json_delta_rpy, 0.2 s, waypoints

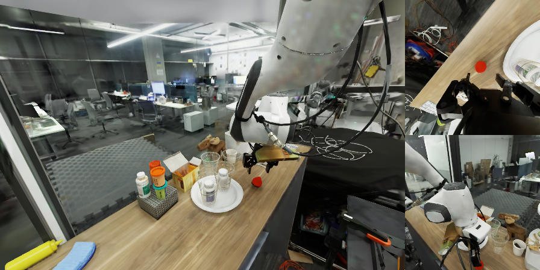R 511 -154 77, 14 -14 -98, 71 70 0, 70. Camera 286 427 488, 64 -68 -37, -74 -67 -4

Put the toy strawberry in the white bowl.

{"arm": {"position": {"x": 0.2, "y": -1.4, "z": -1.9}, "rotation": {"roll": -0.4, "pitch": 0.3, "yaw": 0.3}}}
